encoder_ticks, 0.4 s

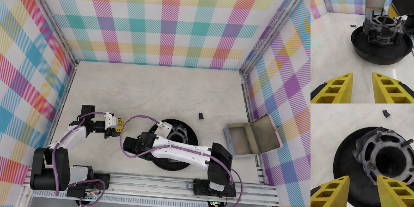R joints 74 104 89 -84 39 103, 185 -38 169, 57 -29 -77, -43 -90 2, 37. L joints 1 77 34 -20 67 62, 243 153 130, 17 -92 -35, -98 -18 1, 26. Camera -90 -10 1000, 48 1 -88, 5 -100 1
2894,3233,3057,1096,2494,3221,37,2056,2921,2430,1817,2815,2752,26

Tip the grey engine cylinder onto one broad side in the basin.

2901,3231,3047,1057,2510,3237,38,2056,2921,2430,1817,2815,2752,27
